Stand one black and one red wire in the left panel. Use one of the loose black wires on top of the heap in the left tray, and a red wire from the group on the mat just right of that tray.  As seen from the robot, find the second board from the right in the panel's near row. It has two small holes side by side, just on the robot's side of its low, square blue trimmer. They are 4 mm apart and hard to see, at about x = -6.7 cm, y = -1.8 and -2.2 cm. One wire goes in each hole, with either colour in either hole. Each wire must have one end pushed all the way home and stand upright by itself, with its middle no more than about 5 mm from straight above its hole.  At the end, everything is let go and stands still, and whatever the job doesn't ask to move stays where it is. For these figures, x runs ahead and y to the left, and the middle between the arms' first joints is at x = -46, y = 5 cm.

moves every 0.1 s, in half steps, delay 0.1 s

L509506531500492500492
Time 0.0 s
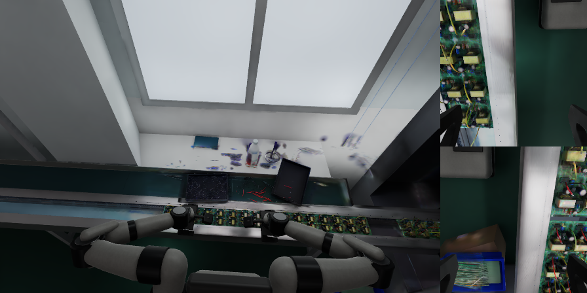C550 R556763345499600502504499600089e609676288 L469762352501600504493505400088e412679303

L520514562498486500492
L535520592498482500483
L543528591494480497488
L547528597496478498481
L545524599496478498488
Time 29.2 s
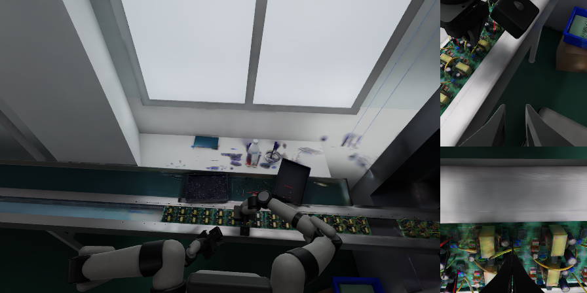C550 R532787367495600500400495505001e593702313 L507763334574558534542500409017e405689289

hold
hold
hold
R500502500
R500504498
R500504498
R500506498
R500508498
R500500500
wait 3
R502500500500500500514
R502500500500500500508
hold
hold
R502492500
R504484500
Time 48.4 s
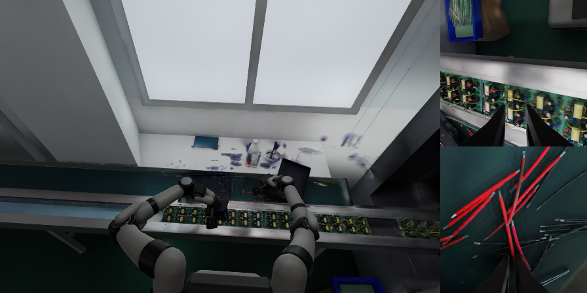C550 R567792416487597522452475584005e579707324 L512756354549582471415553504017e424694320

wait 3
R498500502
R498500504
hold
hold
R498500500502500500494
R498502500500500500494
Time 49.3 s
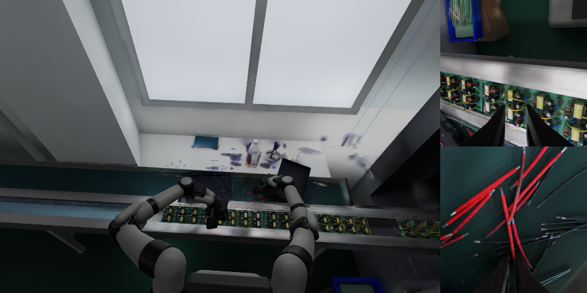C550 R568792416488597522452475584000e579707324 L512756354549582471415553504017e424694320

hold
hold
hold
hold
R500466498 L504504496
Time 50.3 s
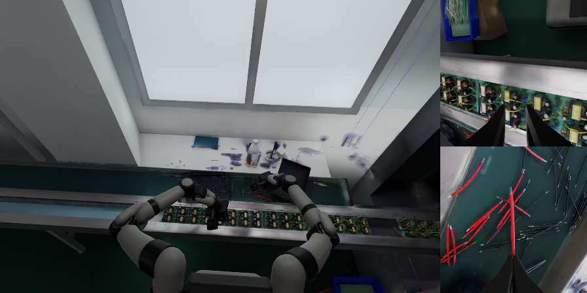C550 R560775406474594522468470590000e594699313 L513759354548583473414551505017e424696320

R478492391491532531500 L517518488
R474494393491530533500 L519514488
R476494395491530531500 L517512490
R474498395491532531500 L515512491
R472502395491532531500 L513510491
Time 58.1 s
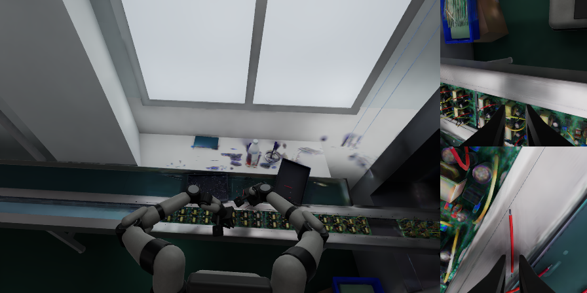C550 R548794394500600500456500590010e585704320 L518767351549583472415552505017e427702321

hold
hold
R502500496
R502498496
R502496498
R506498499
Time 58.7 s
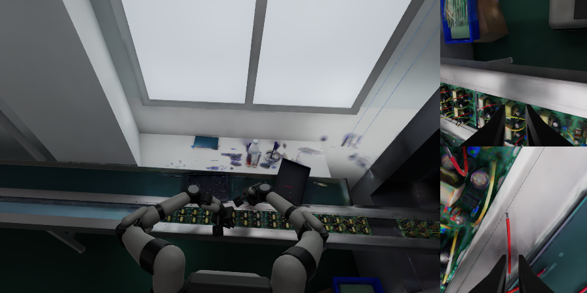C550 R546793394499600500456499590010e585704320 L518767351549583472415552505017e427702321

R506500499
R506500499
R504500498
hold
hold
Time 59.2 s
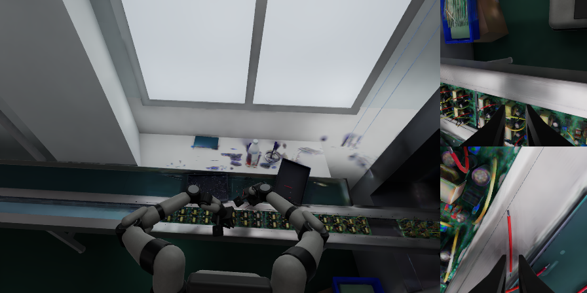C550 R547793394500600500456500590010e585704320 L518767351549583472415552505017e427702321

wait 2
R496500498
R492500495
R492500495
R494502495
R496504498
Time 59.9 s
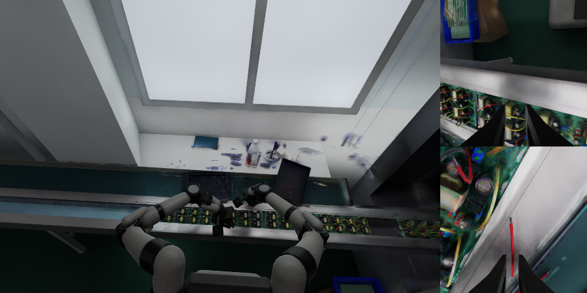C550 R546793393500600500456500590010e585704319 L518767351549583472415552505017e427702321

R498504498
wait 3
R498502500
R498504498
R498506498
R498506498
R500506498
R500506498
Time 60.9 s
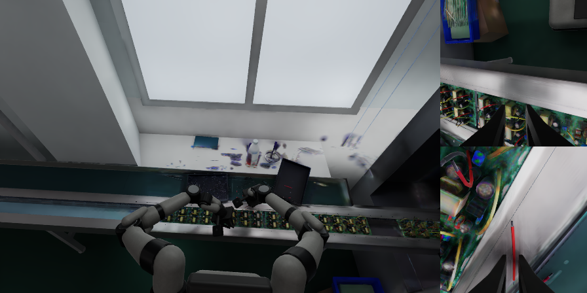C550 R546794392500600500456500590010e585704319 L518767351549583472415552505017e427702321

R500506500
R500506500
R500500500
hold
R500498498
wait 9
R500504498
R498506498
R500504498
R500504498
R500504498
R500506498
R500506498
R500506498
R500504498
R500504498
R500504498
R502504498
R502504498
hold
hold
R500502498
R500502498500500500490
R500502498500500500490
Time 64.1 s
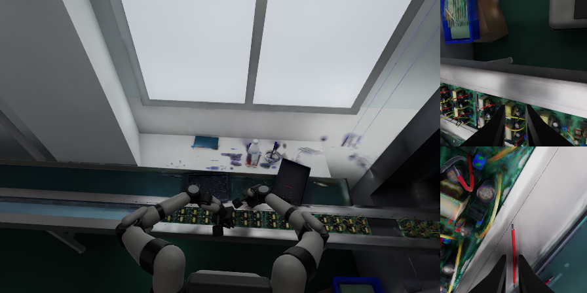C550 R545794392500600501456499590001e585704319 L518767351549583472415552505017e427702321

hold
hold
hold
hold
hold
hold
hold
R500500500
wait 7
R500468500
R502438500
R502410498503514514500
R506398501505528527500
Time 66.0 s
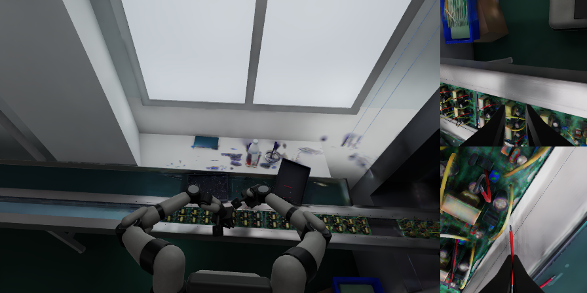C550 R543786389495600499458499591001e589701316 L518767351549583472415552505017e427702321

R506416475505536533500
R501436448503538534500
R495458429503536536500
R496480419500538538500
R498494415498538538500
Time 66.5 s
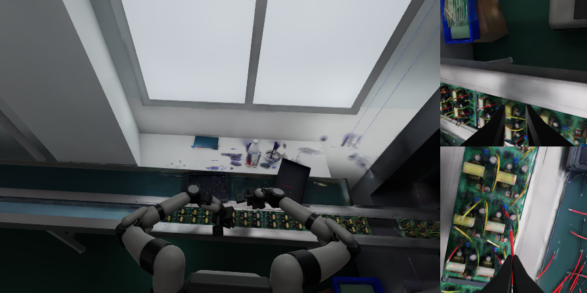C550 R538771374460591509494487599001e604692300 L518767351549583472415552505017e427702321

R496496417501538536500
R494498417501538536500
R490500415501538536500
R488504416500538538500
R482510414498536538500
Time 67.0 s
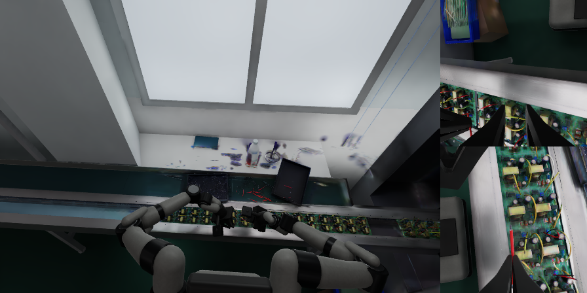C550 R534770355439575526527489596001e612690286 L518767351549583472415552505017e427702321

R476524435499534534500
R466534455501532534500
R468532483501524526500
R474532501498516518500e491542513
R483520514499508510500e490526519
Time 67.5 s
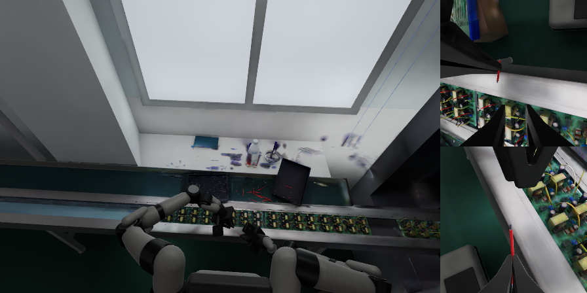C550 R528778344431559541551500586001e613695280 L518767351549583472415552505017e427702321

R486504521
R494494520
R501494514
R507496513
R505496513
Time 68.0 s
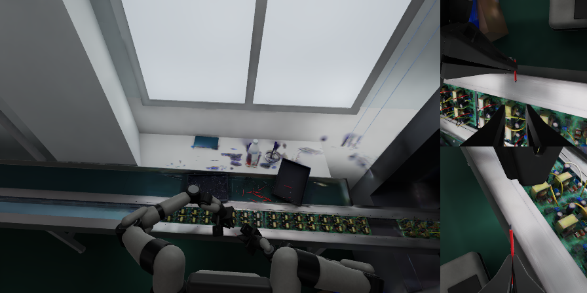C550 R525780344429558541551502586001e612698282 L518767351549583472415552505017e427702321

R505494513
R505494513
R503496508
R502498504
hold
hold
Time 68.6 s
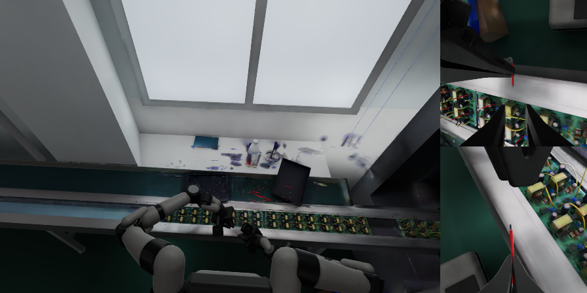C550 R526779345430558542552501586001e612698282 L518767351548583472414552505017e427703321

L511514487
L525528474
L529534469498502500494
L526528478498502498494
L517520494500500498495
L511516495
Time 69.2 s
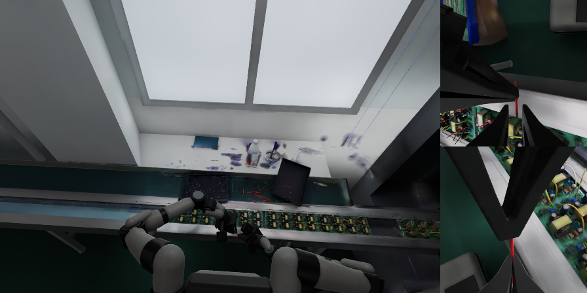C550 R526779346430558542552501586001e612698282 L523773346548583471415552506011e429707321

L504510498498498500489
L502506498498498500490
hold
hold
hold
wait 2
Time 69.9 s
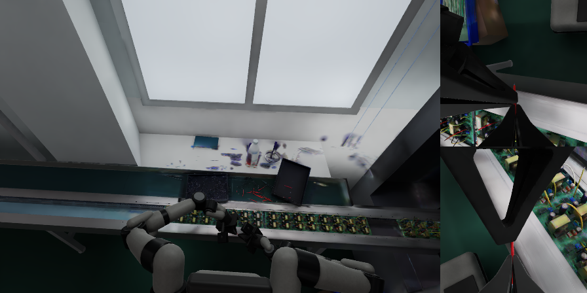C550 R526779346430558542552500585001e612698282 L524774346548583472414552505000e429708321

hold
hold
R500500500500500500514
R500500500500500500513
R500500500500500500510
hold
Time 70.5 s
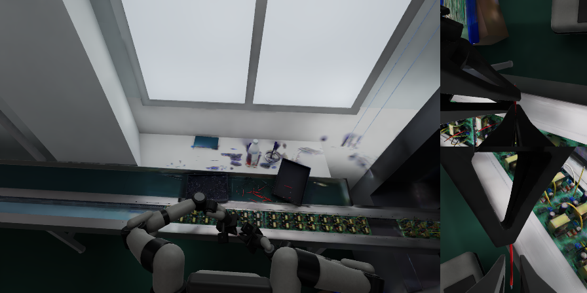C550 R526779346430558542552500585012e613696281 L524774346549583471415552505000e429708321

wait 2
R521482486
R543464474
R568446464 L497502508509498513500
R576438457 L497506514516496524500
R572434461500502496505 L495506514519498530500
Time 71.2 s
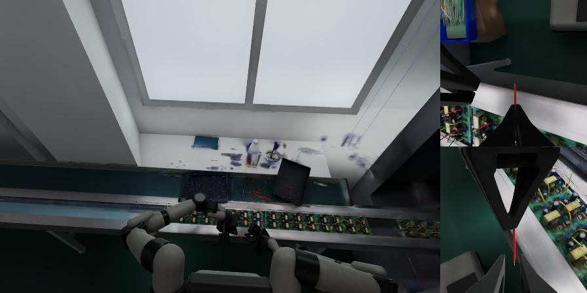C550 R537767339429556543552500586013e613681274 L524776347542588477410544504000e430707322

R566440466500502496505 L494506522519496530500
R549456473 L494506518519498530500
R536470481 L494506516519498532500
R523482486 L494504516519496530500
R513486489 L496502516517496528500
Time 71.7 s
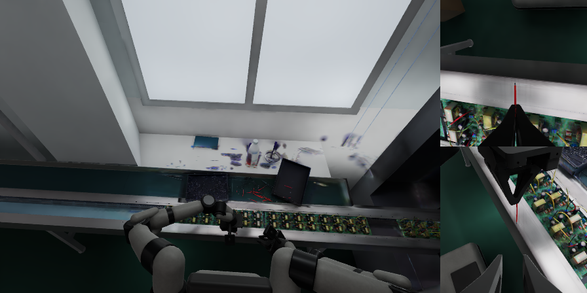C550 R546758334430557543552499585017e611665266 L523778351520598492402521505000e433704324

R509494493 L495504512516498524500
R502498496e493498485 L499502510512500519500
Re495502487 L497500506507500513500
R501494510 L498498504503500506500
R501492512 L496500502
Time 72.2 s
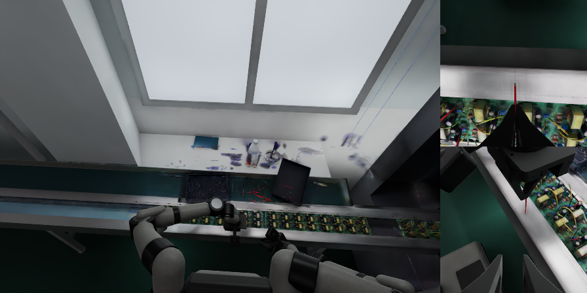C550 R547756334430557544553499585017e610663264 L523778352509600499400509505000e436703326

L494502501
R499506492 L494502503
R501504494 L492502503
L496500502
hold
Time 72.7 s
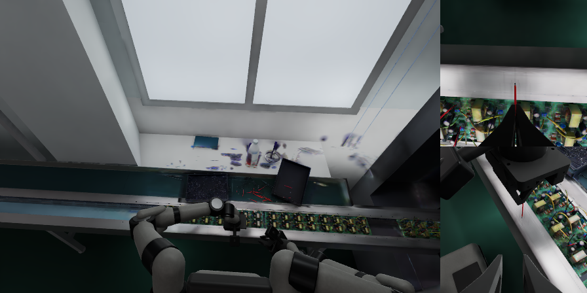C550 R547756334430557543552499585017e610663264 L522778352507600500400507505000e436703326

hold
hold
hold
L516494524
L530490545
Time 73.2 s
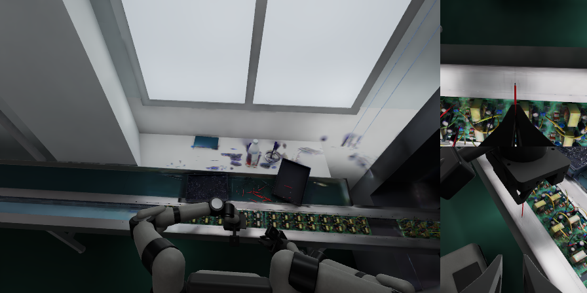C550 R547756334430557543552499585017e609663264 L522779354506600500400506505000e438703327

L537490550
L536494542
L522508524
L513512515
L509512507
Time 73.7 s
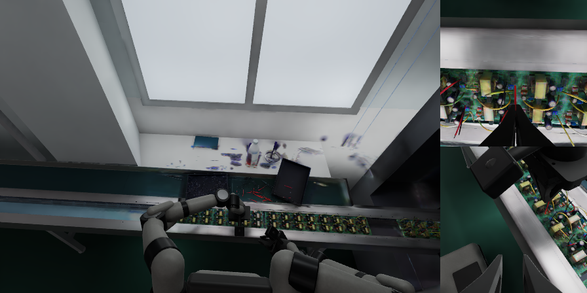C550 R547756334430557543552499585017e609663264 L528779364505600501400505505000e445704330

L507508507
L506504501
L506502499
L506500501
L506500501
L504500498
